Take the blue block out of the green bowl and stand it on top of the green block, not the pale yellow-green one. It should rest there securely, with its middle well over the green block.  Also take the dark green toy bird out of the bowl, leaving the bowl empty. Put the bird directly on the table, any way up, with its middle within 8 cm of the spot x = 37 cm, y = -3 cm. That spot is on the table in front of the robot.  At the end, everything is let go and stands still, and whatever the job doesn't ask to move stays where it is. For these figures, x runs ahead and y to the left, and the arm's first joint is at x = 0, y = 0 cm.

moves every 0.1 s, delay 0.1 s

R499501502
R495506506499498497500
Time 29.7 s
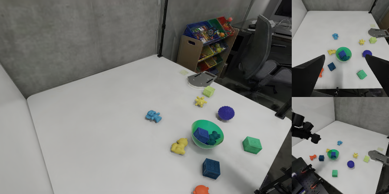C540 R597559321451564559577499564085

R490512512498496494500
R486517518498494492500
R483525523497493491500
R480532527496491489500
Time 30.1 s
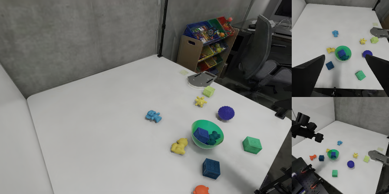C540 R594563326453569556574496567085

R478538530495490488500
R477545531494488488500
R478552532493487488500
R480559530493487489500
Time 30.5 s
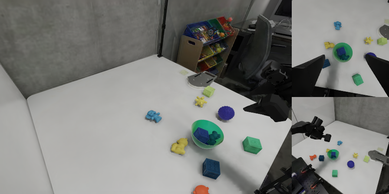C540 R584581338458581542560490579085

R482562528493486489500
R486566525492487490500
R489567521492487491500
R493565517493488493500
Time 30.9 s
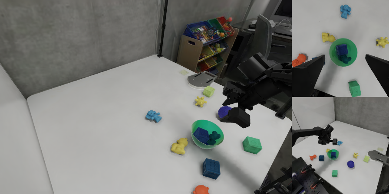C540 R578607349465590524543493590085

R495560512494488494500
R497554508494490495500
R499545506495492497500
R500534504496494498500
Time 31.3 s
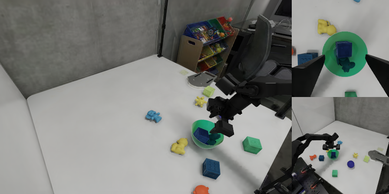C540 R576631352469595510529499596085

R501520502498496499500
R500507501
R500502500
hold
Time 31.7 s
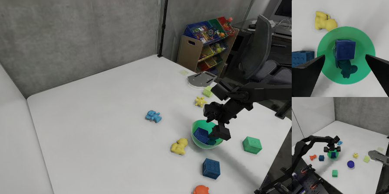C540 R577638353470595506524501597085

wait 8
R499505500500501500487
R497508502500501500487
R497511503
R496510503500500500506
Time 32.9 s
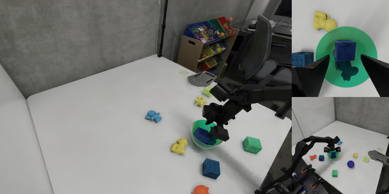C540 R576640353470595506525501597069

R496510503
R497510503
R498506502
R499506501501501501500
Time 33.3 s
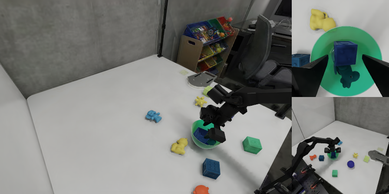C540 R575644354470595506525501597071

R498507501
R499508500
R499506500
R500506501
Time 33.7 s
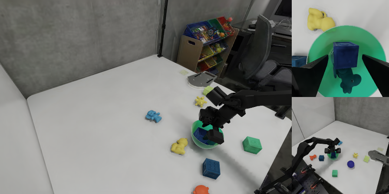C540 R574646354469595507525501597071

R499506500
R500506500
R500504500
R500504500
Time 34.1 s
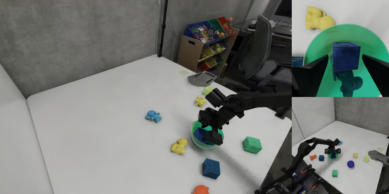C540 R574648355469595508525501597071

R499504501
R499505501
R499505500
R500504500
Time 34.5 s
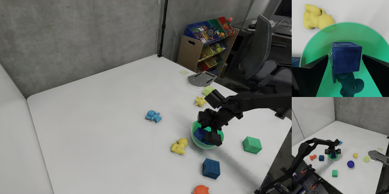C540 R574650355469595507525501597071

R499505499
R500505500
R499504501
R500505500
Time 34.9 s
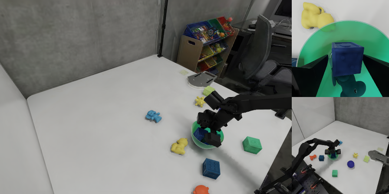C540 R574652355469595507525501597071

R500503500
hold
hold
hold
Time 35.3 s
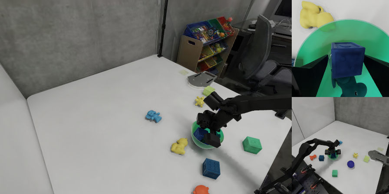C540 R573653355469595507525501597071

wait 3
R500499500500500500466
R500500500499500500466
R500500500500500500479
R500500500500500500492
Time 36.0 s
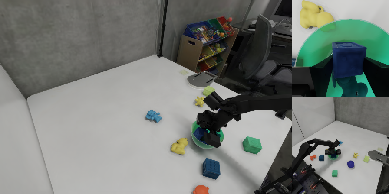C540 R573653355469595507525501597046

R499499500500500500492
R501499501500500500492
hold
hold
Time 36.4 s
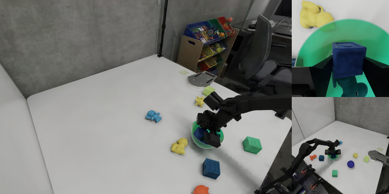C540 R574653355469595507526501597046

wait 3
R499481501502498501490
R498441502506494502490
R499409501510490503490
R501419499509491503490
R502461498505495502490
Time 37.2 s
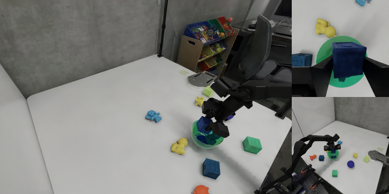C540 R573633355467594511519495598046

R501493499
hold
hold
hold
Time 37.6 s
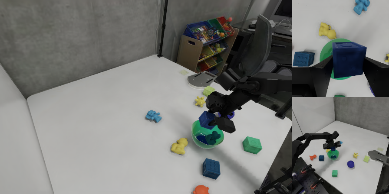C540 R573624355465593514514491599046

hold
R505501501500501499490
R520504504500503497490
R542510506500505495490
R561515506501506492490
R574518503501507491490
R580519496500508490490
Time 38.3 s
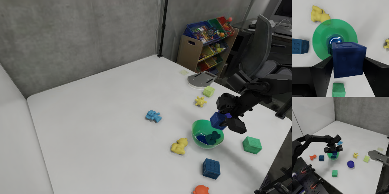C540 R592628357473595516520490597046

R584520488499509489490
R582519481498508489490
R573517475497507490490
R561514474497506491490
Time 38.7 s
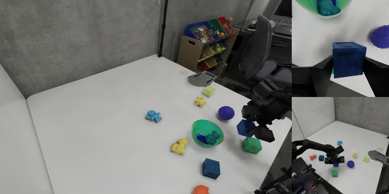C540 R624635351488598516529488595046

R545512476498505493490
R527506484499503496490
R511503493
R502500499
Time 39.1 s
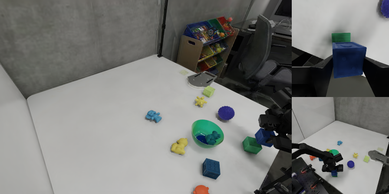C540 R640638343497599514534488593046

hold
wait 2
R497501501501499500490
R494502502501498499490
R493502502
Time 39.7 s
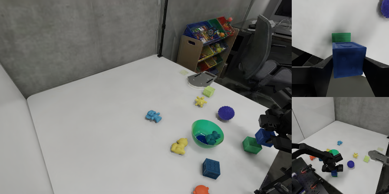C540 R639638343497599515533487594046

R494502502501499500490
R494502503502499500490
R494503502
R495503501
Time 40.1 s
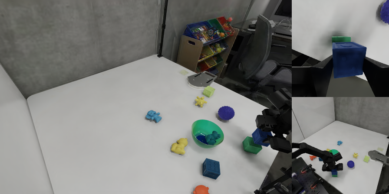C540 R636639344497599516531485594046

R497503501
R498503502501500500490
R497503502
R497504500
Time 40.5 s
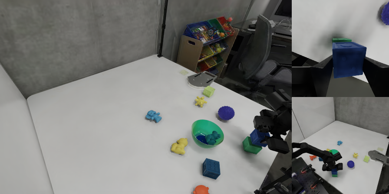C540 R635640344497599517530485594046

R497504501501499499490
R499502501
R500502501
R500504500
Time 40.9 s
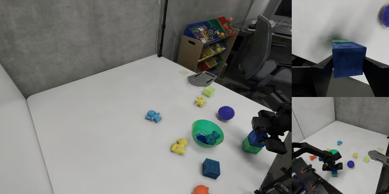C540 R634641345498598518529483594046

R499505500
R499505501
R499504501
R499503501
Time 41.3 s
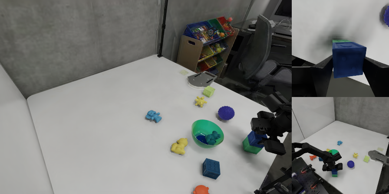C540 R634643345498598518529484594046

hold
hold
hold
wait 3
R500500499500500500529
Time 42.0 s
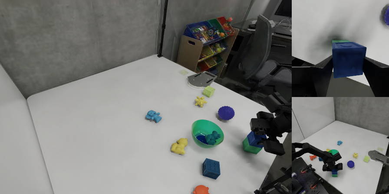C540 R634644345498598518529483594046

R500499500500500500529
R500499500500500500521
hold
R500493500
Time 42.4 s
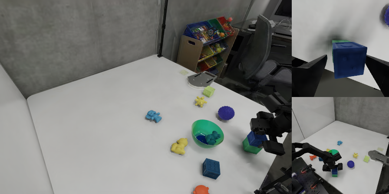C540 R634644345498598518529483594074

R500487500
R500484500
R500485500
R500485500
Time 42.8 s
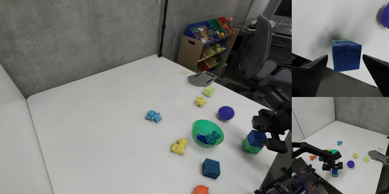C540 R634639345498598518529483594073

R500484501
R500484500
R500486500
R500492500
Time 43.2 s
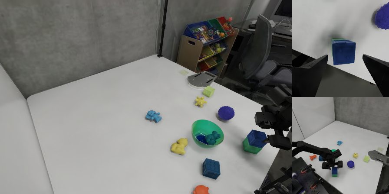C540 R634633345498598518529483594073

R500497500
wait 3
R499500501
R494500505499499500500
R487500509498498501500
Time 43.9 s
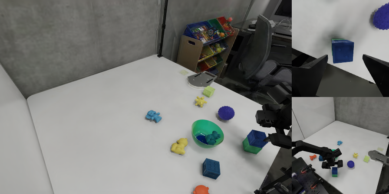C540 R634632345498598518529483594073

R479499512497497501500
R473499514496496500500
R467500515495496500500
R463501514494496500500
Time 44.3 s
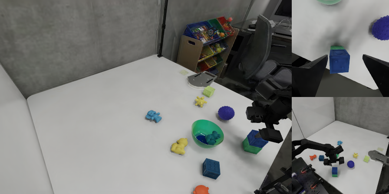C540 R625632350497599513525488596073

R460503512494495500500
R458503510494494500500
R457505506494495500500
R457505503494495499500
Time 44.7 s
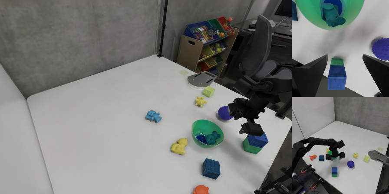C540 R609633355497600505518496598073

R460507499494495499500
R463507496494495499500
R467508493495496499500
R472507492496497499500
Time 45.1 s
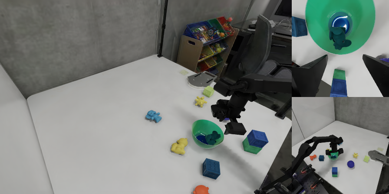C540 R593636355498600497511504599073

R477506492496497499500
R482504493497497499500
R490503496
R497501498
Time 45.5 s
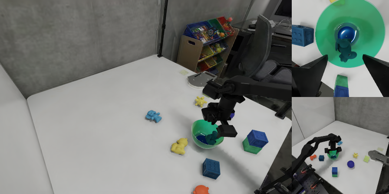C540 R585639352500600492507508599073

hold
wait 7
R500505500499501500488
R500510499499501500488
R500512500
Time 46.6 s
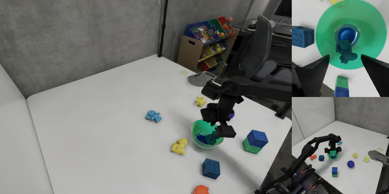C540 R585640352500600491508509599060

R500513500500501501507
R500512500
R500513499499502500500
R500507500
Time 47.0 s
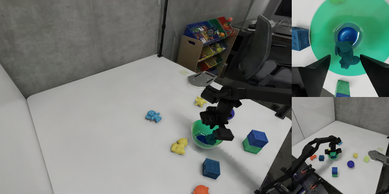C540 R585645352499600491510509599061

R499506500
R500507500
R500507499
R501508499
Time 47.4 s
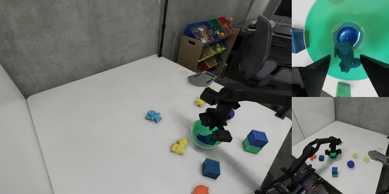C540 R585648352499600491511509599061

R500507500
R500507499
R499506499
R500506499
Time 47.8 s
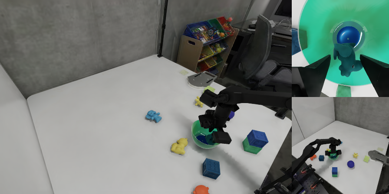C540 R585650351499600490511510599061

R499505500
R499504499
R500504499
R500505499
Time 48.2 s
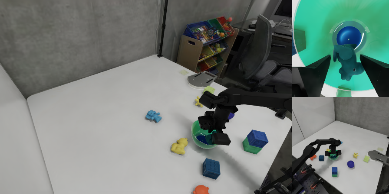C540 R585652351499600490511510599061

R500504500
R500504500
R500504500
R500505500
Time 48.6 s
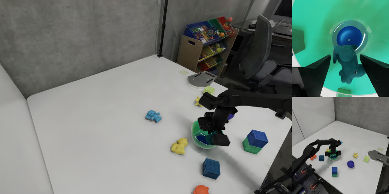C540 R585654351499600490511510599061

R500505500
R500504500
R499503499
hold
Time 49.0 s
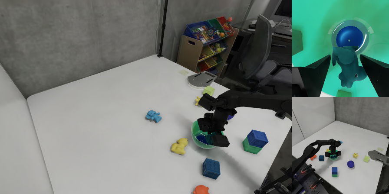C540 R585655351499600491511509599061

hold
hold
hold
R500500500500500500469
R501500500500500500469
